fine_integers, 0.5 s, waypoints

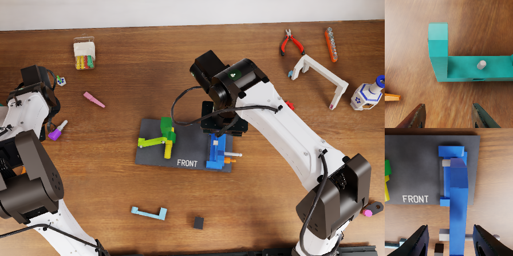R 311 -50 175, 2 2 -100, -12 -99 -3, 39. L 357 489 80, -10 70 -71, 98 18 3, 40. Camera 33 35 906, 36 -2 -93, -4 -100 1
31070,-5027,17478,-31101,1947,-285,3915,35700,48939,7984,-15759,-19116,-6837,3989

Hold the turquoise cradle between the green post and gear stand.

31070,-5027,17481,-31093,1949,-301,3962,34622,50739,6653,-15111,-18309,-6956,4066
